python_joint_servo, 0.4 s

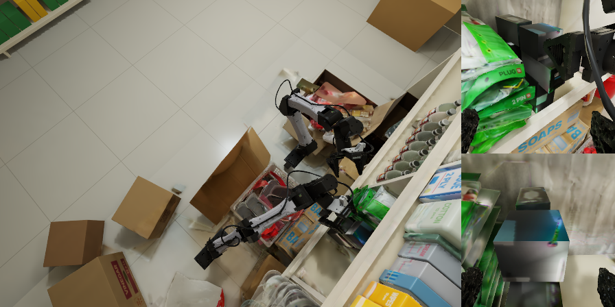R joints 74 131 147 -37 74 22, 302 91 724, 99 -3 -11, -3 -100 -2, 94. L joints -9 36 63 -38 30 5, 197 252 724, 75 -63 -17, -64 -77 0, 94. Camera -10 -227 1640, -21 22 -95, 73 69 0
right.servo_j([1.284, 2.294, 2.564, -0.641, 1.293, 0.380])
right.gripper.move(0.094)
left.servo_j([-0.161, 0.629, 1.101, -0.665, 0.525, 0.092])
left.gripper.move(0.094)

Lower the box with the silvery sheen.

right.servo_j([1.192, 2.495, 2.893, -0.712, 1.195, 0.287])
